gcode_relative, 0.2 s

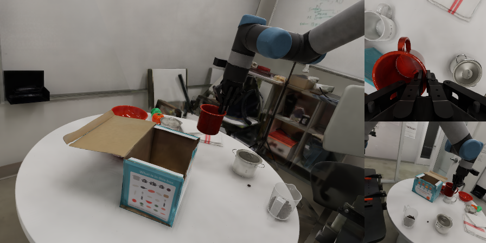R 641 -189 234, 1 3 -100, -38 -92 -4, 6. Camera 237 520 506, 57 -71 -40, -70 -68 22

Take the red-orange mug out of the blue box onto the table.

G91 G1 X-2.0 Y-10.9 Z-38.4 A0.0 B0.0 C-2.9 S0.1
